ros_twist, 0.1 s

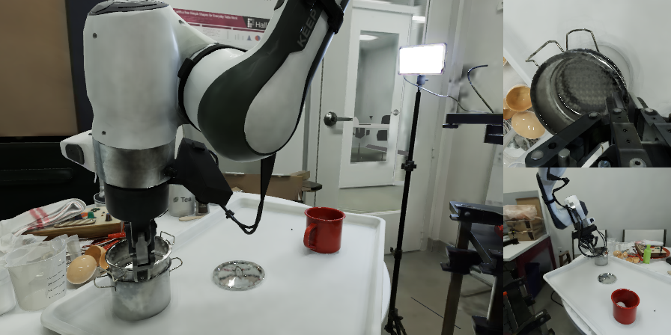R 646 177 90, 23 -22 -95, -69 66 -32, 9. Camera 345 485 323, 38 -90 -20, -92 -39 1

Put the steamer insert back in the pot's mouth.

twist: {linear: {x: 0.000, y: 0.000, z: 0.000}, angular: {x: -0.01, y: 0.02, z: 0.00}}
gripper: {position: 0.003}
